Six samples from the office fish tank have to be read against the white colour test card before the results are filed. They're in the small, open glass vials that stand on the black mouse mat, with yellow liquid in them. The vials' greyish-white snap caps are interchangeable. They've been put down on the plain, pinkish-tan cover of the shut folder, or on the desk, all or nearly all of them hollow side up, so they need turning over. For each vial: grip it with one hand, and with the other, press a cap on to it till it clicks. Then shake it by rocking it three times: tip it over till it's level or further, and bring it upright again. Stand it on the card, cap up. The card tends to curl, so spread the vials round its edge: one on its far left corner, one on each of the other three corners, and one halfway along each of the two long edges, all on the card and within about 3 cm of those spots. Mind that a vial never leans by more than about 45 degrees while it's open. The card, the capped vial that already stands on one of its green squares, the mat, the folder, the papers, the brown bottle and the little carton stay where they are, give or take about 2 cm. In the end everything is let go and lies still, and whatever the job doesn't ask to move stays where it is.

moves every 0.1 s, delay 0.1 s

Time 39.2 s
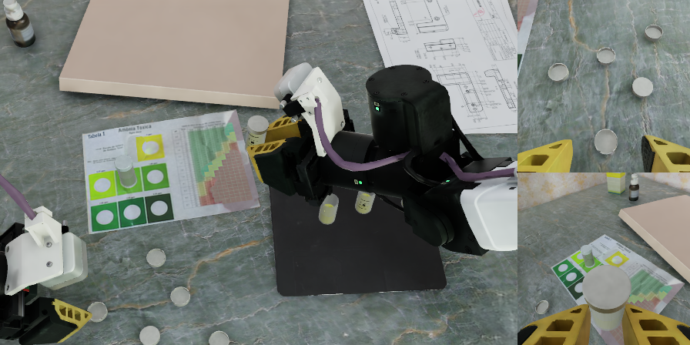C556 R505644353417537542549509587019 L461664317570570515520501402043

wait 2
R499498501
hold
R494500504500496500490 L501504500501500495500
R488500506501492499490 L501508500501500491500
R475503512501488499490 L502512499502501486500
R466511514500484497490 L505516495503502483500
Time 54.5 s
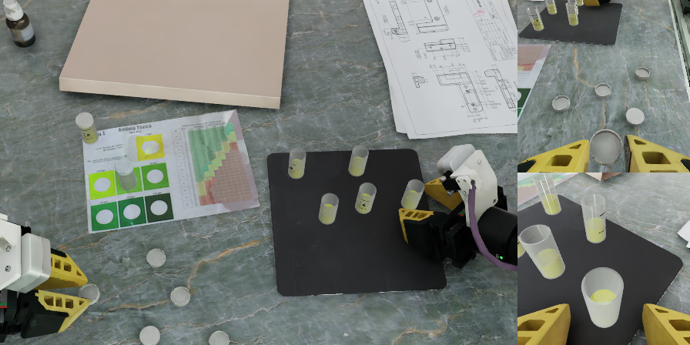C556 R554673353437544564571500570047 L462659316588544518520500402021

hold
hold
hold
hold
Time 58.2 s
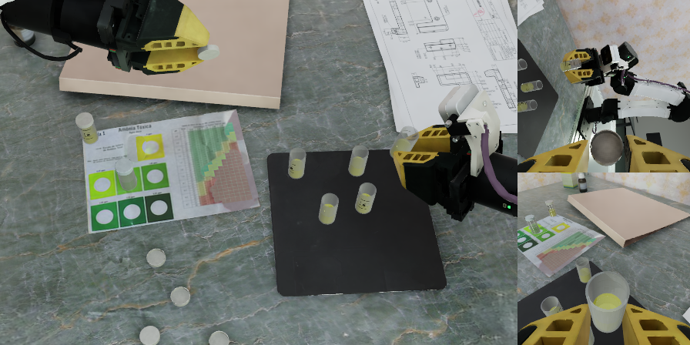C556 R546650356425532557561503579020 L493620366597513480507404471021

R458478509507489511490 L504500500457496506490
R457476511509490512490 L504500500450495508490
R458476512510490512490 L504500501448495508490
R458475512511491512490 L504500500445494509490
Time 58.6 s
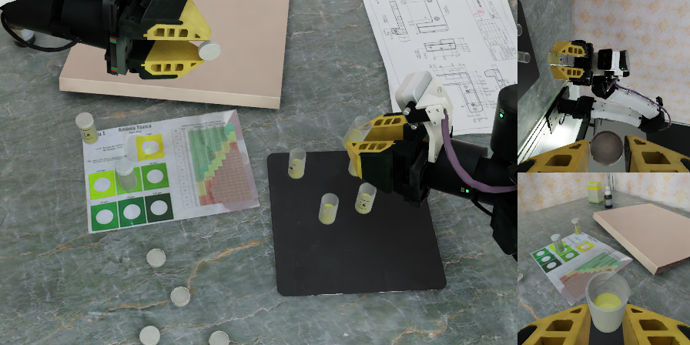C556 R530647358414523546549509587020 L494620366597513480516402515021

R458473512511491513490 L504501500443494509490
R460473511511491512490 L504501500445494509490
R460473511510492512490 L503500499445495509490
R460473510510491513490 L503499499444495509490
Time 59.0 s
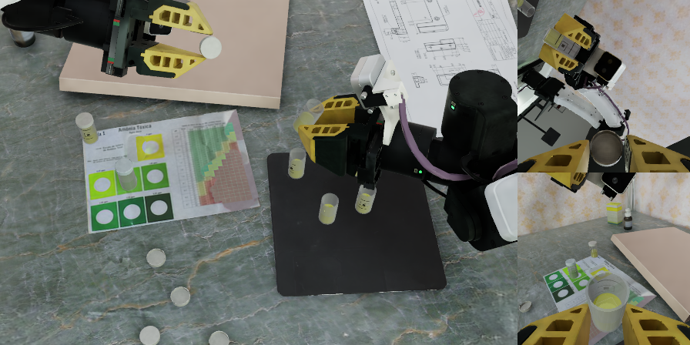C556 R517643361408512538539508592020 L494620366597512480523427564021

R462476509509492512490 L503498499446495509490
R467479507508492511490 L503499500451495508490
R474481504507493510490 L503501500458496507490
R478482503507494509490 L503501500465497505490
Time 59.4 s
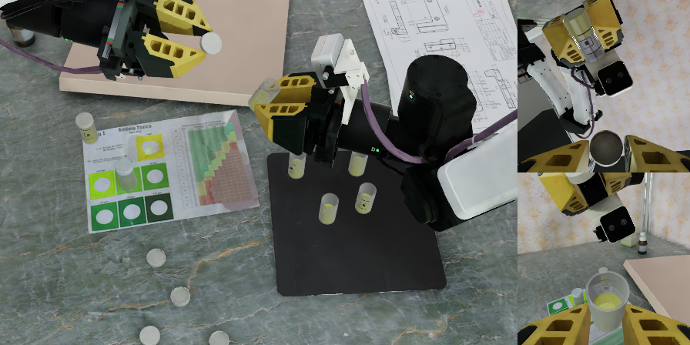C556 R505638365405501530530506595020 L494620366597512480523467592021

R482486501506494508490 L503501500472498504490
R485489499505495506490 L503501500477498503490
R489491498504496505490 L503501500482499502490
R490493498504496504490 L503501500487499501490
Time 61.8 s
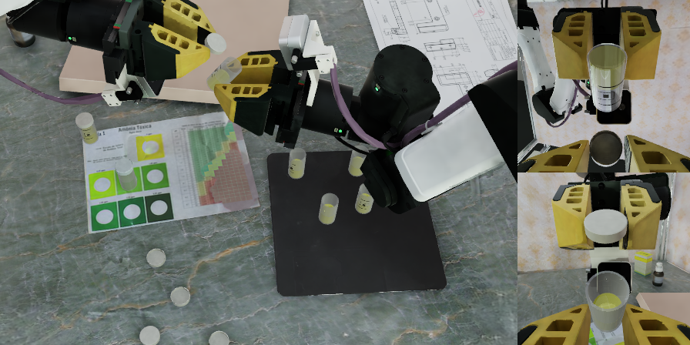C556 R495632366403489520520502598020 L495621366597510480520501598021

R497492503
R495490503
R494490503
R493490503
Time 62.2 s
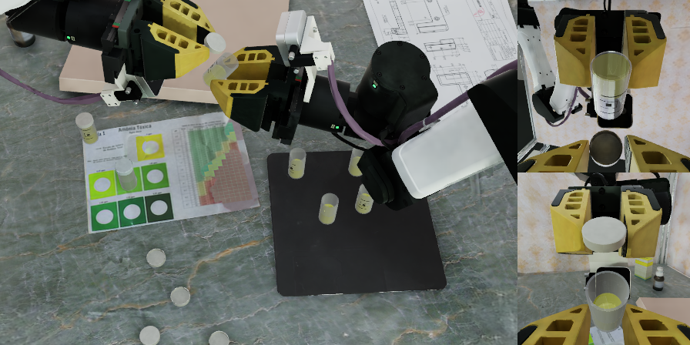C556 R493631366403488519520500598020 L494620365597510480520502598021

R493490505499503498490
R494489506499503498490
R495489506500504498490
R496488506500504499490
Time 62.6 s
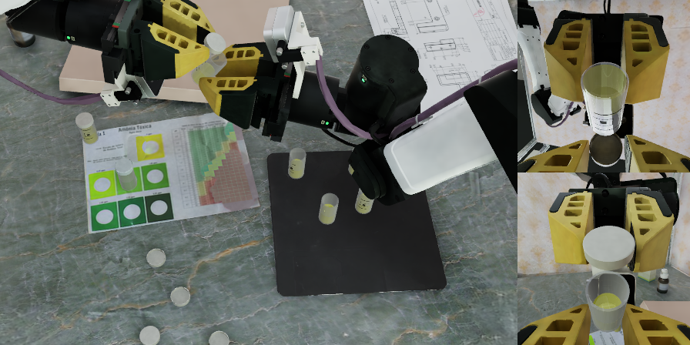C556 R490630366402488518518501598020 L494620365597510480520502598021

R499487505501504499490
R501485504501504500490
R504485503501504500490
R505484503501503500490
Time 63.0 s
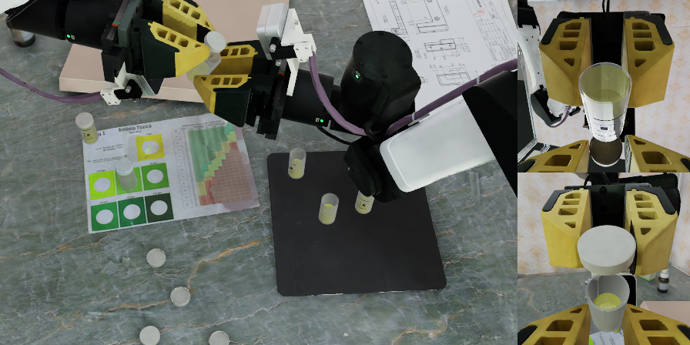C556 R489630367402489519519502598020 L495620366597510480520501598021

R505482502502503500490 L499502501
R506482503503503500490 L499504501
R506483503503504501490 L499505501500500501500
R506483503503504501490 L499508501
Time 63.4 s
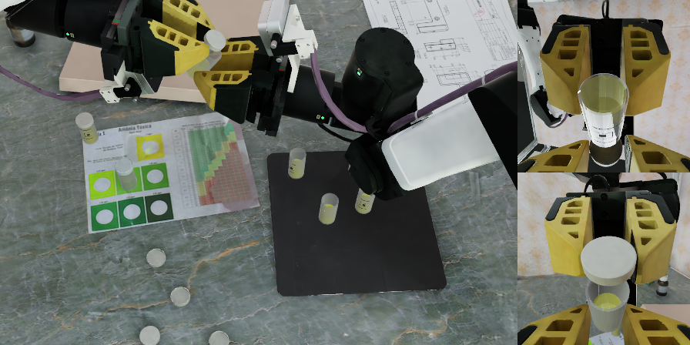C556 R489628367402488519519501598020 L494619366597511480520501598021

R506483504503504500490 L498509502499500502500
R506482504504504499490 L498510502
R506482504503504499490 L498509503
R506485504503504499490 L499512503497499502500
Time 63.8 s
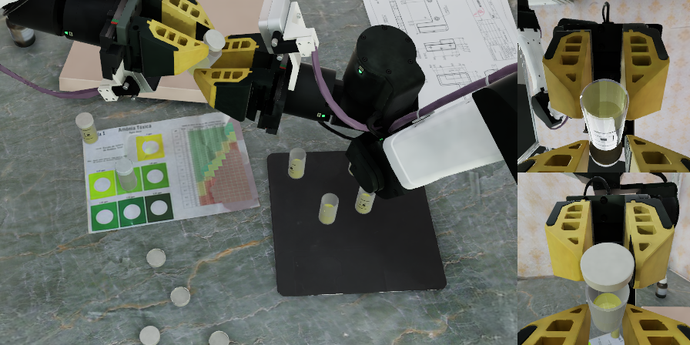C556 R490626366403488519519500598020 L494619365597512480521499598021

R505488504502504500490 L499511504497499501500
R505491505501503501490 L499511504
R505491505501503501490 L499510503
R505491504501503501490 L499510503
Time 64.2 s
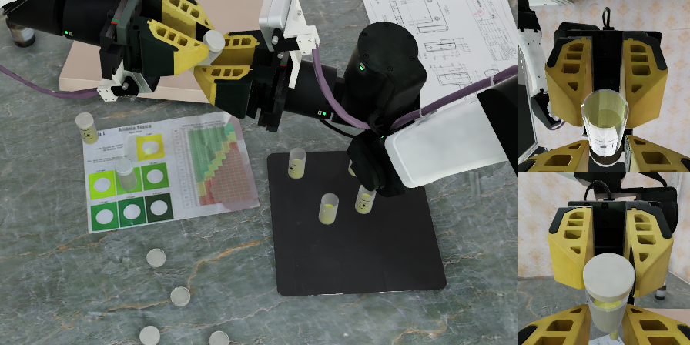C556 R490626366403488519519499598020 L494619365597512480520500598021

R504491503501503501490 L499510503
R504491503502503501490 L499510502
R503491502501502501490 L499510502
R503490502502502501490 L499509502
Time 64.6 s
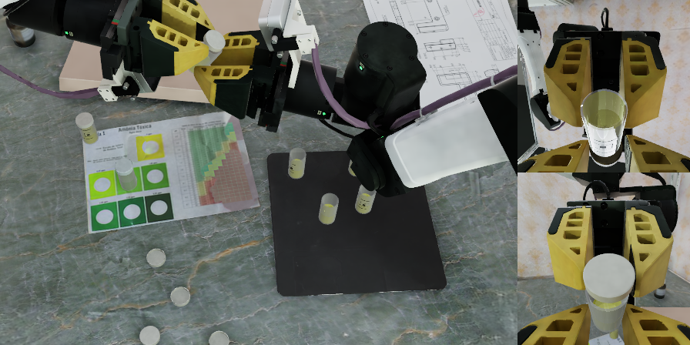C556 R490626367403489520520500598020 L494620365597512480520500598021

R503490501503502502490 L500506502
R502494501 L500505501
R502495500 L500506501
R502495500 L500506500
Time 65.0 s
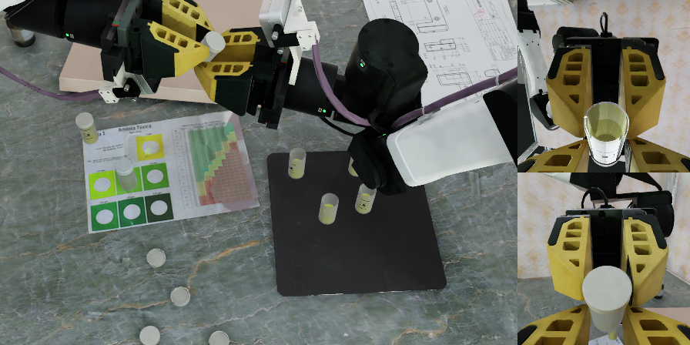C556 R490625367403489521521500598020 L494620366597512480520500598021

R502495500 L500506500
R502495500 L500506500
R502495500 L500505500
R501495500 L500506500
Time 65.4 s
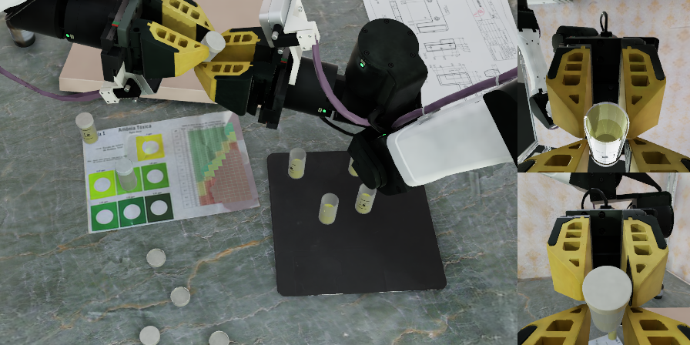C556 R490625367403489521521500598020 L494620366597511480520500598021

R501495500 L500505500
R502495500 L500505500
R501495500 L500504501
R501496500 L500504501
R501496500 L500503501
R501496500 L500503501
R501495500 L500502500
R501495500
R501495500
R500499499500499500490 L500498500500500499514
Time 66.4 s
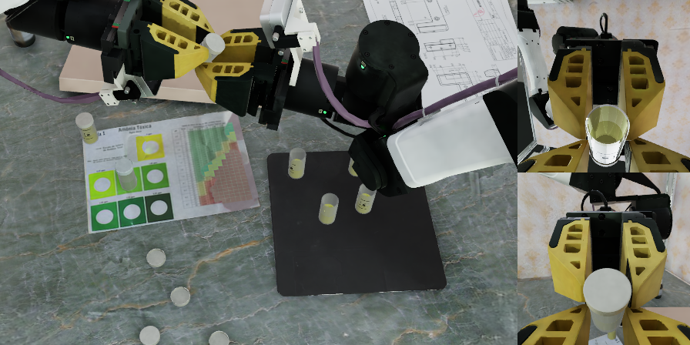C556 R490625367403488521521500598020 L494621366597511480520501598021

R499503499 L501495499500501498500
R499506499498499499490 L501494499
R496506496497497498490 L501495499500501499494
R496507495498497498490 L501495498500500499509
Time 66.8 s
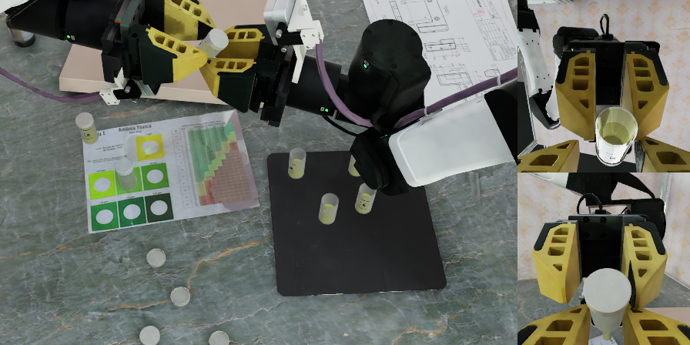C556 R491624368404488523524499597020 L494621366597511480520501598033

R496507495498497498490 L501495498500500499511
R499511493498496498490 L501495497500500499508
R500515491498495498490 L501494497
R504521489496497495490 L501494497
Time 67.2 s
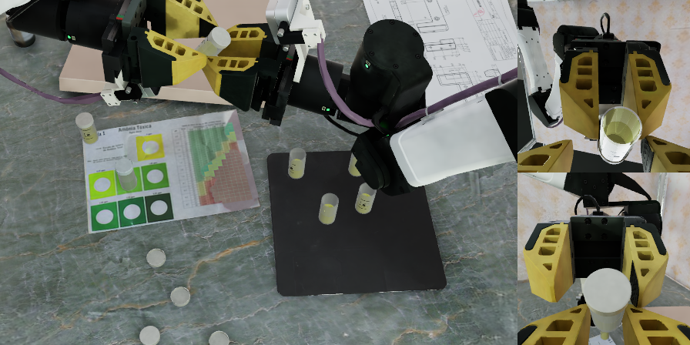C556 R492625369404488525525499597020 L494621366597510480520502598043

R508526489495499491490 L501494498
R511532487493501487490 L501491498519502496500
R513542487489503482490 L501485498536505489500
R512561486481505477490 L501482498557508483500
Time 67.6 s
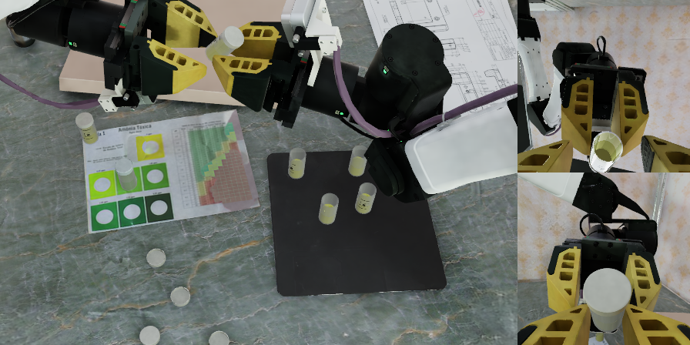C556 R496620366405485527528491596020 L494625366597514480520499598043

R511576485475507473490 L501481498571510480500
R506577489474504476490 L502481499556508483500
R501573491475501480490 L502482500537505487500
R501573487475501480490 L502482500540505486500
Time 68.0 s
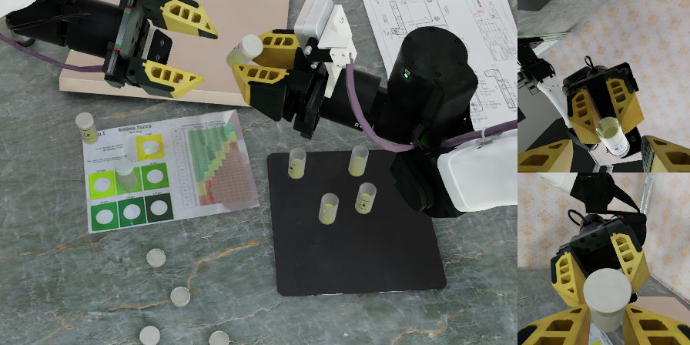C556 R500621363407494536536488592020 L494624366597515479525449582043

R503574480474502478490 L502482500549507484500
R505571476474502478490 L502482500552507483500
R502566475475501479490 L502482500555508483500
R501567476475500480490 L502482500552507483500
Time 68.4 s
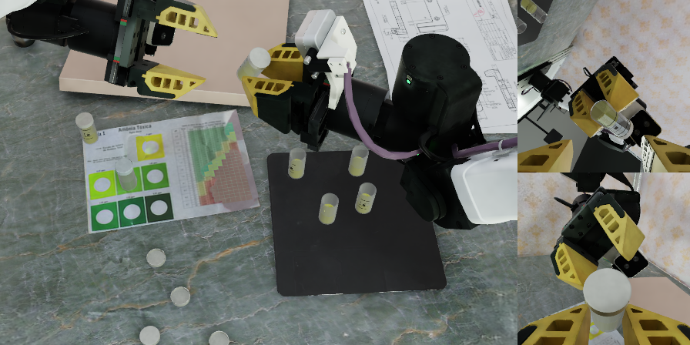C556 R503624362410502543542490590020 L494625366597515479524421556043

R500570476475499480490 L502481500549507484500
R500570476475499480490 L502481500544506485500
R499567477476498482490 L502481500534505487500
R500565477476498482490 L502481500535505487500
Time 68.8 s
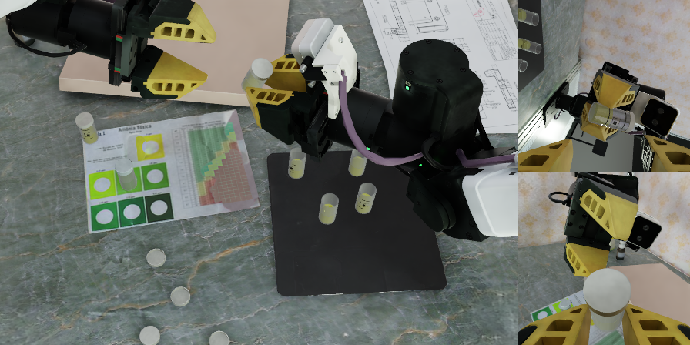C556 R504627360412510547546491588020 L494625366597516479520404519043

R501564476476498481490 L502481500538505486500
R501564474476499480490 L502481500541506485500
R500562475477497482490 L502481500533505487500
R500563477478496484490 L502481500523503489500
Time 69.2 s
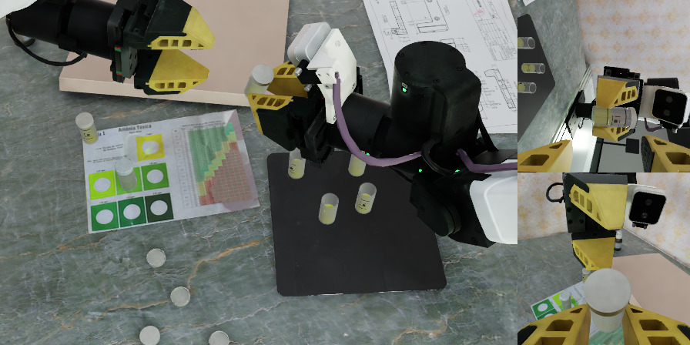C556 R505627359415516550549491587020 L494625366597516479514401490043

R500563479478495485490 L502481500514502491500
R499562479479495486490 L502481500510502492500
R498560479479494486490 L502481500509502492500
R498558479480494487490 L502481500508501492500
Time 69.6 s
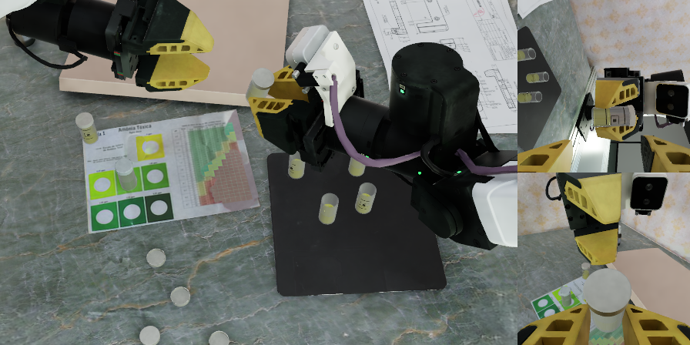C556 R505629358416519551550492586020 L494624366597516479511403479043

R499555480481495487490 L502483500505501493500
R500549484483496489490 L502485500503501494500
R501540488485497491490 L502487499503501495500
R502528491489497493490 L501490499501500496500
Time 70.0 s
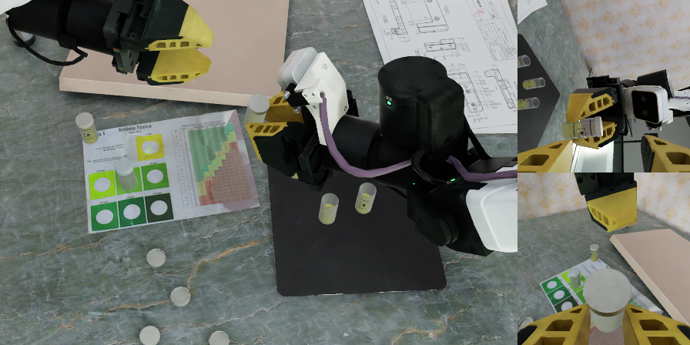C556 R504637355416528547548496588020 L494622366597513479508404474043

R502518493492498495490 L500495499
R501511495495499497490 L500498499
R501506497497500498490
R500503499
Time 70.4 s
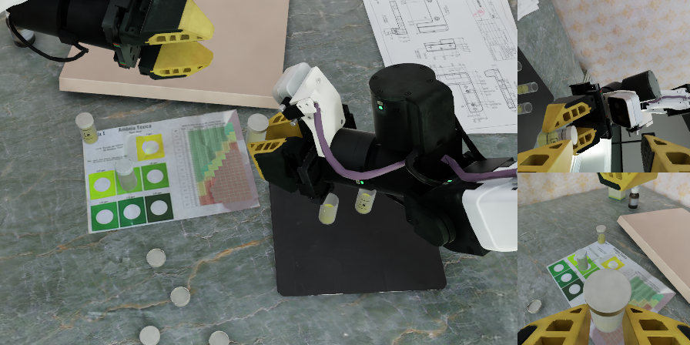C556 R505642354417535543546500589020 L495620367597510479504404473043

R500500500
hold
R500498501
R499497501
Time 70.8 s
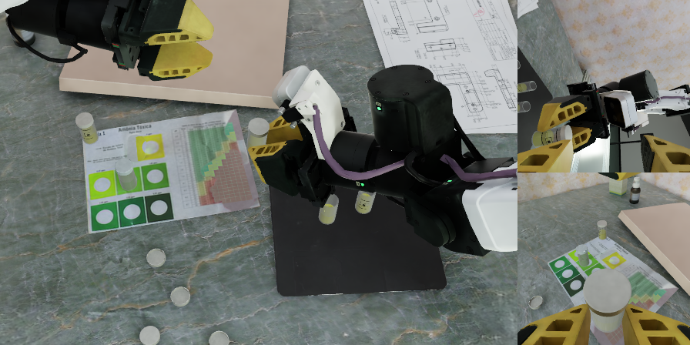C556 R505644353417537542546501589020 L495620366597510479505403474043

R499497501
R500497501
R500497501
R500497502
R500497502
R500498502481509511490 L499501494504501502500
R500498501461517521490 L499501488508502503500
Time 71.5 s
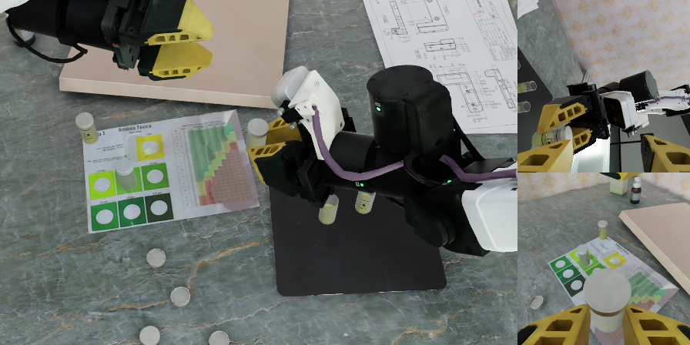C556 R505644353417537542546503589020 L495620366597510479505404474043

R500498501444524529490 L498502477515503505500
R500498501435527533490 L497504467519504507500
R500498502431529536490 L495506461523504509500
R500498502429530537490 L494509463526505509500
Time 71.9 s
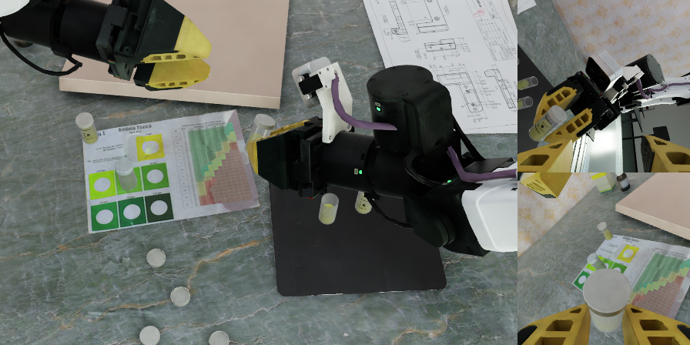C556 R505644353417537542556554563020 L494619359596515478506408462043

R500498502428530537490 L493515466528505509500
R500498502428530537490 L493519469529506509500
R500498502427531537490 L492524470529506510500
R500498502427531538490 L491525472530507510500
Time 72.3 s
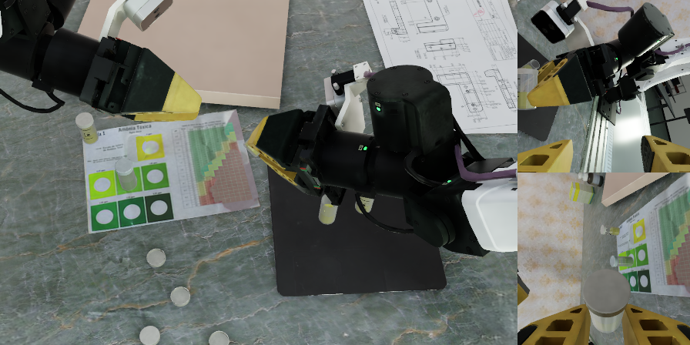C556 R505644353417537542539592495020 L492621345594526478509419442043

R501498502443524530490 L490527473530507510500
R501498502458518522490 L489529474530507510500
R501498502495502503490 L488532475530508510500
R501499502526489488490 L487534477530508510500
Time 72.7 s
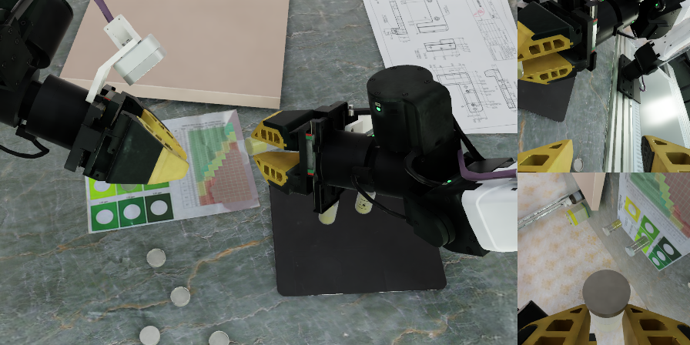C556 R505644353417537542508582443020 L489627332590539480510437423043

R501499502549480477490 L486536479530508510500
R501499502560475471490 L486539480529508510500
R501498502548481477490 L490529490523506508500
R501498502552479475490 L490529493522506508500
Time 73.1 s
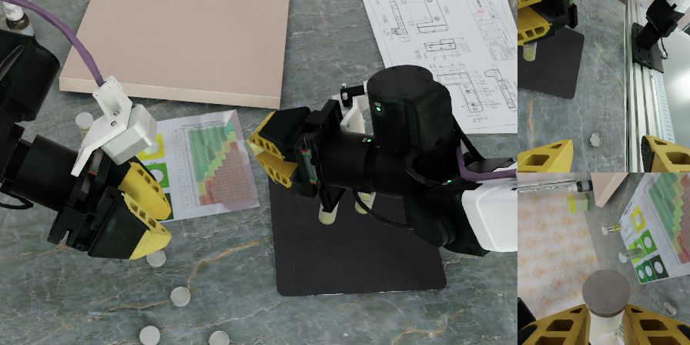C556 R505644353417537542531593480020 L485636322585549484507458410043

R501498502558477472490 L489532494523506508500
R501498502566473468490 L487537490522506508500
R501498502570471466490 L488536491521506508500
R501498502572470465490 L490532496519506507500
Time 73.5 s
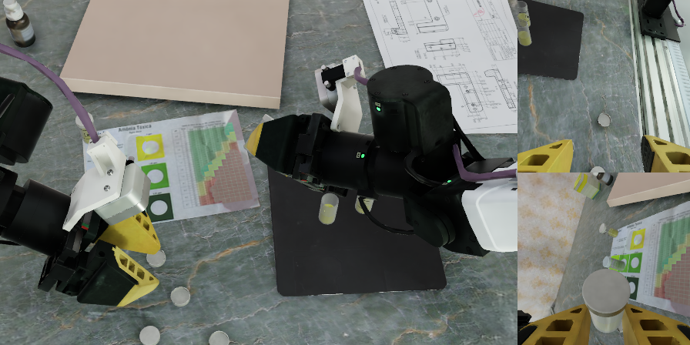C556 R505644353417537542553577537020 L482645316582556488503475403043

R500498502573470464490 L492530498517505506500
R500498502561475470490 L492527500515504506500
R500498502548480477490 L493525501513503506500
R500498502511496495490 L494522503512503505500
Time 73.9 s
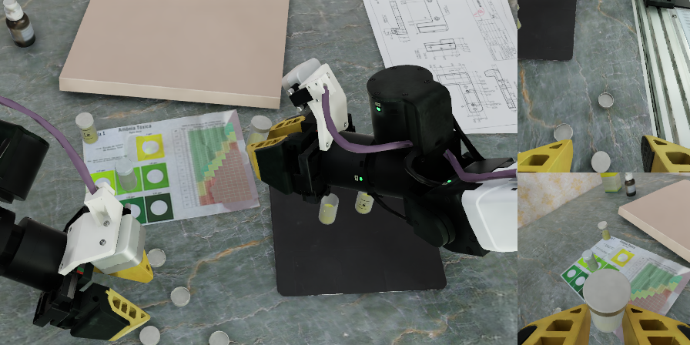C556 R505644353417537542553526581020 L479653312579560491499486401043

R500498502479510512490 L495521503511503505500
R500498502454520524490 L495519503510502504500
R500498502441525530490 L496517503509502504500
R500498502454520524490 L497512505507501503500
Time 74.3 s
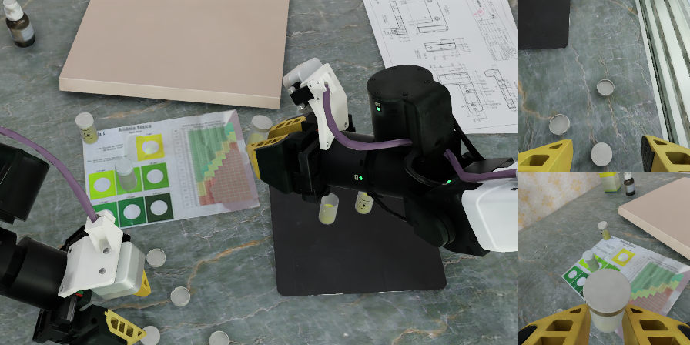C556 R505644353417537542554536576020 L478659310578563493497494400043

R500498502451521526490 L497511505506501503500
R500498502447522527490 L497511505505501503500
R500498502456519523490 L497511504504500504500
R500498502451521526490 L497511504503500504500
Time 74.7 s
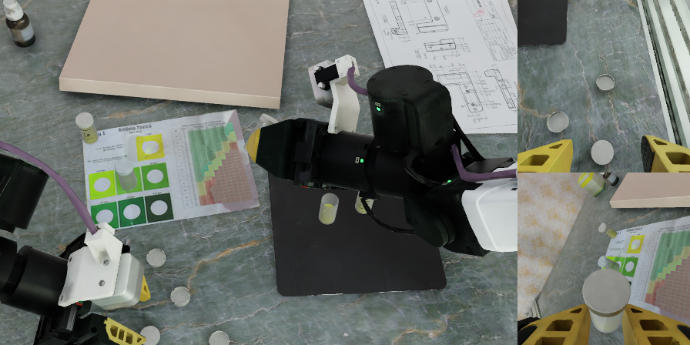C556 R505644353417537542553577537020 L478662310577563495496497400043

R501498502444524529490 L497512504503500504500
R501498502436527533490 L497513503503500503500
R501498502432529535490 L497513503503500503500
R501498502442524530490 L497511504503500503500
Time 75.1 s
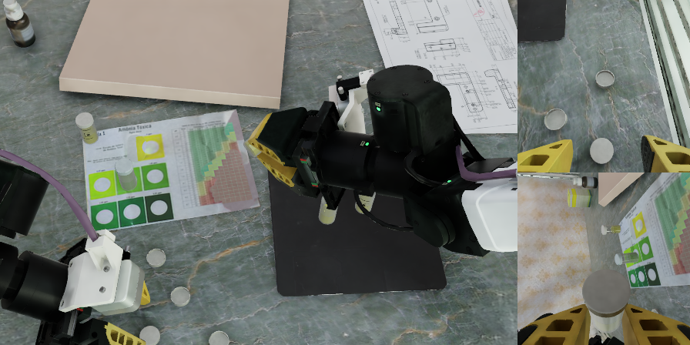C556 R505644353417537542535593488020 L477663309577564495495498400043

R501498502454520524490 L498508505503500503500
R501499502491504506490 L498507505503500504500
R501499502523491489490 L497507505502500504500
R501499502547481477490 L497507504501500504500
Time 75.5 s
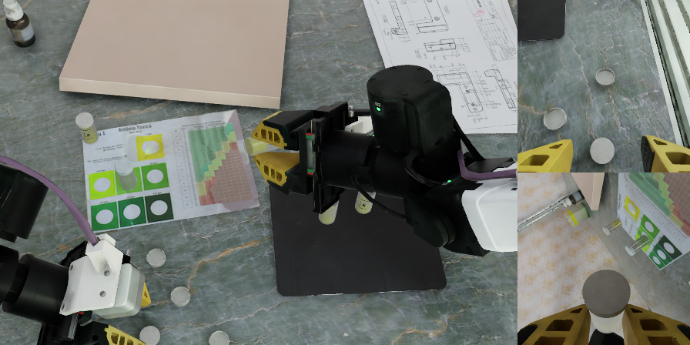C556 R505644353417537542508582443020 L477664309577563496495500400043

R501499502561475470490 L497506504501500503500
R501499502568472467490 L497506504501500503500
R501498502571471465490 L498504503
R501498502573470464490 L499501503
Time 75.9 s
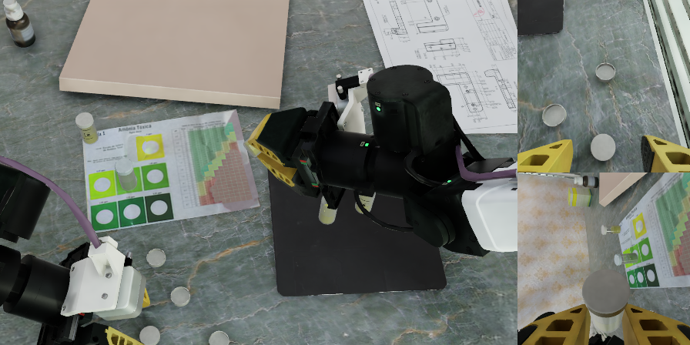C556 R505644353417537542541591500020 L477666309576565496494501400043

R501498502574470464490 L500500502
R501498502574470464490 L500499502
R500498502574470464490
R500498502561475470490
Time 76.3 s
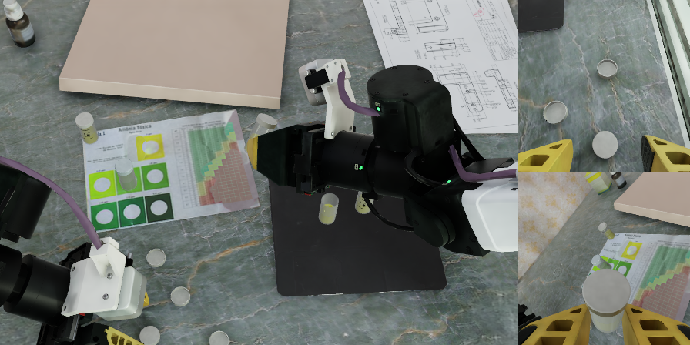C556 R505644353417537542556558560020 L477666310575566497494501400043

R500498502549480477490 L501498501
R500498502511496495490 L501498501
R500498502478509512490 L501498501
R500498502454520524490 L501498501
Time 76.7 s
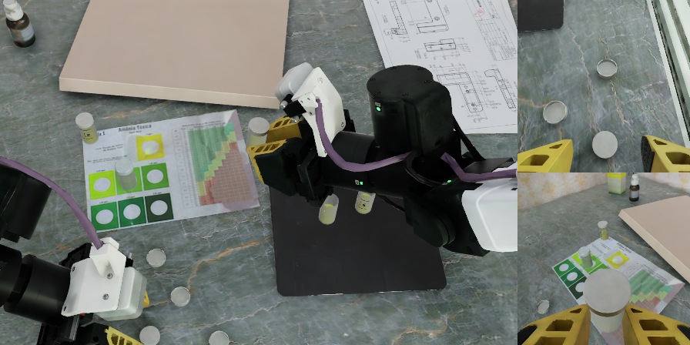C556 R505644353417537542549512586020 L477666310575566497494501400043

R500498502441525531490 L501498501
R500498502434528534490
R500498502430529536490 L500498501
R500498502428530537490
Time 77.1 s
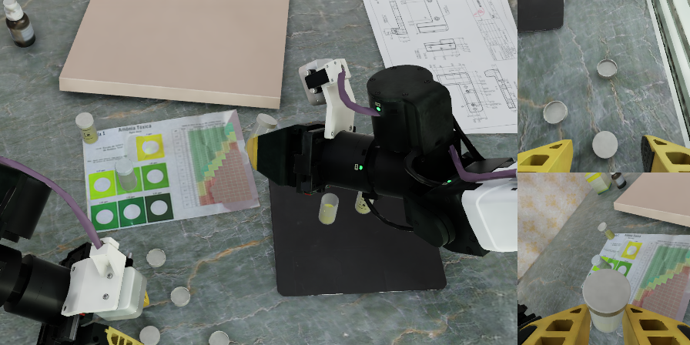C556 R505644353417537542555565552020 L477666310575566497494501400043

R501498502428530537490
R501498502428531537490
R501498502427531537490
R501498502440525531490
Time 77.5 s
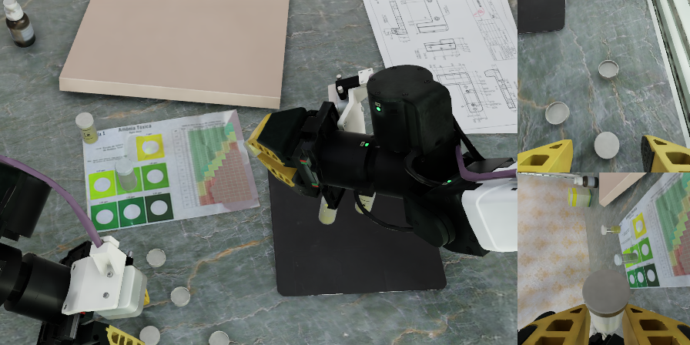C556 R505644353417537542532593481020 L477666310575566497494502400043

R501498502453520525490
R501499502490504506490
R501499502523491489490
R501499502547481477490
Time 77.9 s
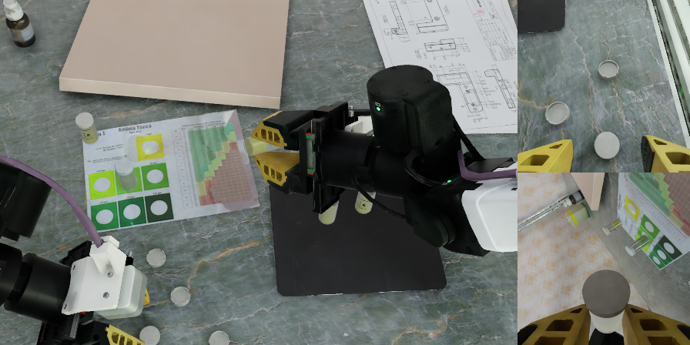C556 R505644353417537542510584446020 L477666310575566497494502400043

R501499502561475470490
R501499502568473467490
R501499502571471465490
R501498502573470464490
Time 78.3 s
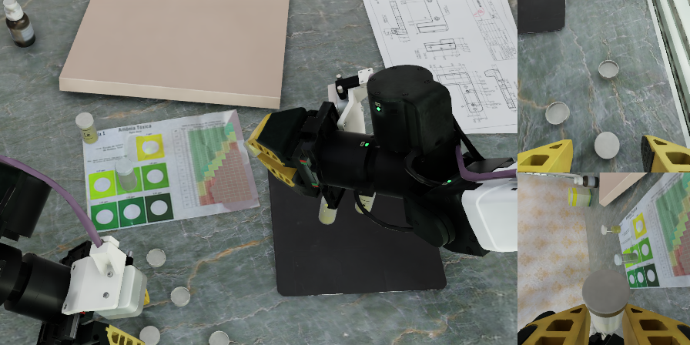C556 R505644353417537542541591500020 L477666310575566497494502400043

R501498502574470464490
R501498502574470464490
R501498502574470464490
R500498502554478474490
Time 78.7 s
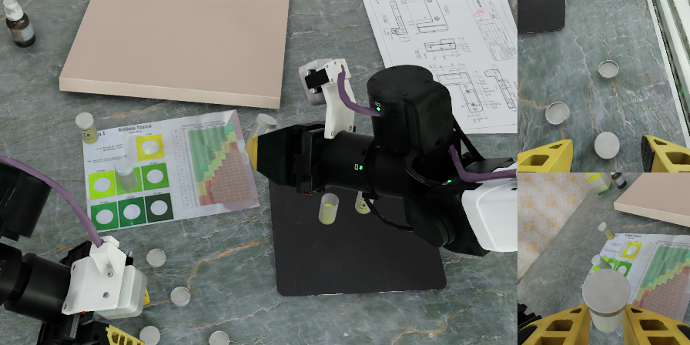C556 R505644353417537542556550566020 L477666310575566497494502400043

R500498502534486484490
R500498502518493492490
R500498502510496496490
R500498502506498498490
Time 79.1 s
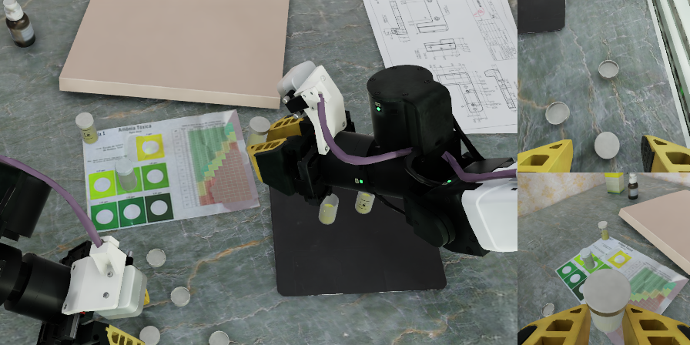C556 R505644353417537542550514586020 L477666310575566497494502400043

R500498502504499499490
R500498502
R500498502
R500498501
